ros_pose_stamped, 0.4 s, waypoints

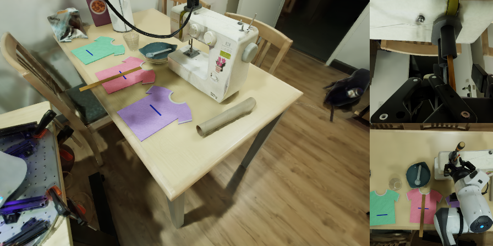R 746 236 371, 73 23 -65, -30 96 0, 46. Camera 351 -428 552, 32 53 -78, 86 -50 1
pose: {position: {x: 0.7464, y: 0.2357, z: 0.3712}, orientation: {x: -0.136, y: 0.898, z: 0.063, w: 0.413}}
gripper: {position: 0.0463}

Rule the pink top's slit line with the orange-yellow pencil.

pose: {position: {x: 0.7556, y: 0.2375, z: 0.3664}, orientation: {x: -0.138, y: 0.897, z: 0.063, w: 0.416}}
gripper: {position: 0.0461}
